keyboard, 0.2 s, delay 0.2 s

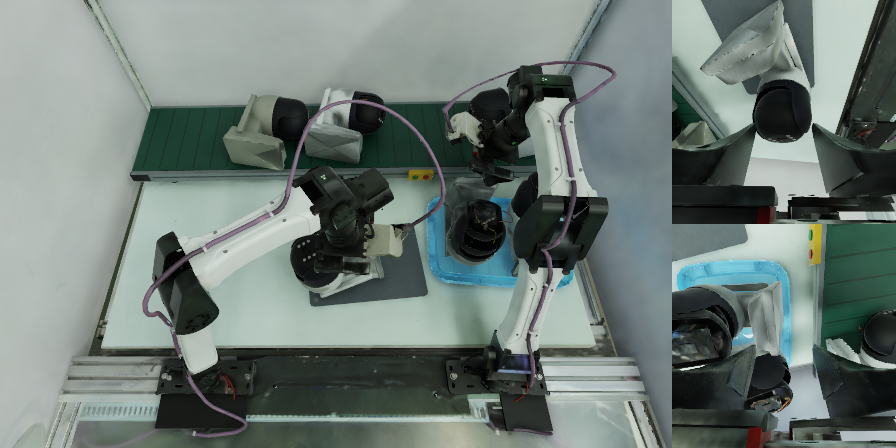R 320 754 589, -33 93 16, 11 -13 99, 76. L -25 760 385, 12 98 12, -11 14 -98, 75. Camera 951, -2 86 51, 100 2 0

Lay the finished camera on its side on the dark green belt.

L> d12 w2 i2 e7 j4
